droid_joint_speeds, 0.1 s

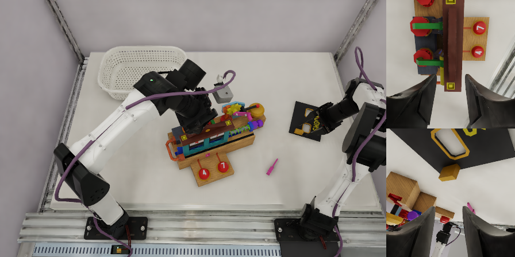R joints -23 115 85 -64 -26 33, 341 -348 70, 11 41 -90, -82 -48 -32, 41. L joints -43 92 101 -68 12 22, 249 45 247, 22 -50 -84, -93 -37 -2, 41. Camera -182 46 958, 50 1 -86, 1 -100 -1

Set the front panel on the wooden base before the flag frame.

[0.01, -0.10, -0.08, 0.01, 0.22, 1.30, 0.54, 0.00, 0.00, 0.00, 0.00, 0.00, 0.00, 0.55]
